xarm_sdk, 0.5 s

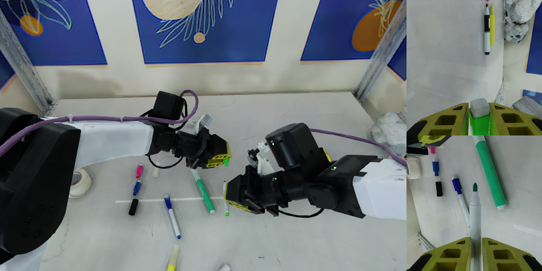R 291 -27 89, 21 70 -68, -9 -68 -73, 8. L 404 -34 92, -3 -91 -42, -6 -42 91, 14. Camera 40 38 560, 68 -3 -73, -4 -100 0
right.set_servo_cartesian([291.2, -27.0, 89.1, -133.2, -4.8, -12.5])
right.set_gripper_position(74)
left.set_servo_cartesian([404.1, -34.3, 92.0, 115.0, -2.5, -2.9])
left.set_gripper_position(132)

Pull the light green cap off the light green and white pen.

right.set_servo_cartesian([327.0, -89.1, 86.5, -144.6, -7.6, -11.4])
right.set_gripper_position(0)
left.set_servo_cartesian([380.2, 39.7, 81.8, 131.4, -1.3, -4.1])
left.set_gripper_position(0)
